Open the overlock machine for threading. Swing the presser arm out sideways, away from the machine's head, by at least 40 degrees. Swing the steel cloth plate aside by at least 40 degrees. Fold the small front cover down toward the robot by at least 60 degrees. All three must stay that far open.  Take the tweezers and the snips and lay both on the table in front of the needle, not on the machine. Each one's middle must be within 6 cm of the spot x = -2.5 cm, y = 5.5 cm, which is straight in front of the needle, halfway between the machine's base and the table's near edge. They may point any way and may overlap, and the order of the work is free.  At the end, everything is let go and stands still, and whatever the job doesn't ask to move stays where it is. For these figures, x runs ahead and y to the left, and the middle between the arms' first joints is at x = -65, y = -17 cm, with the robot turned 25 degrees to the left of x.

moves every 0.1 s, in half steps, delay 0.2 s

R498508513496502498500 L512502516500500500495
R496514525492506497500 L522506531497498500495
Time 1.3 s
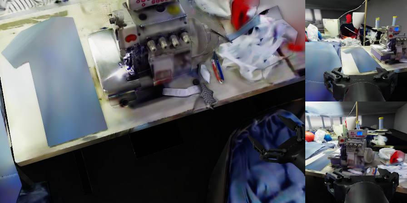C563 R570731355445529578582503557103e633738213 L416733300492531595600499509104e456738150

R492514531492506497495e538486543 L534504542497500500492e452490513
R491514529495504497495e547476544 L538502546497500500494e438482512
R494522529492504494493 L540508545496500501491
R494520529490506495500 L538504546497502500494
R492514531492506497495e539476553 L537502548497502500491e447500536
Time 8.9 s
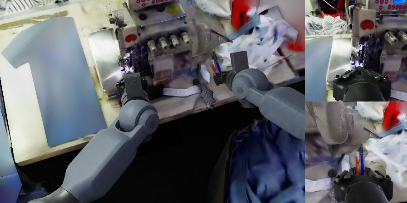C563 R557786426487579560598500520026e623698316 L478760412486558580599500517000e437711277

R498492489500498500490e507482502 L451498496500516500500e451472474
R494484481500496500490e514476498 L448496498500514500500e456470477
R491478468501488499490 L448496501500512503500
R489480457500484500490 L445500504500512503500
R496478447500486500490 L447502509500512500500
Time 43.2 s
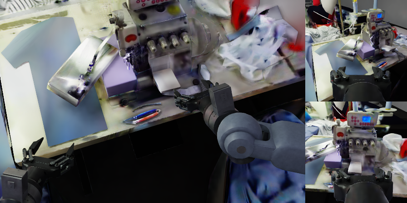C563 R524733385470559575593499538081e634692310 L439730341514554583598501483081e394683194

hold
hold
hold
hold
hold
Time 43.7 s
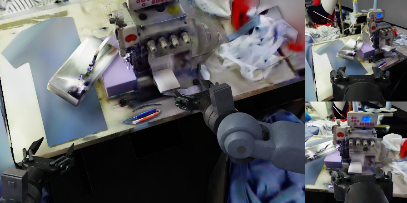C563 R523733385470559575593500538081e634692310 L439730341514554583598501483081e394683194

hold
hold
hold
hold
hold
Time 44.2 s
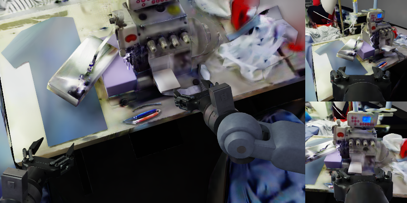C563 R523733385470559575593500538081e634692310 L439730341514554583598501483081e394683194

done
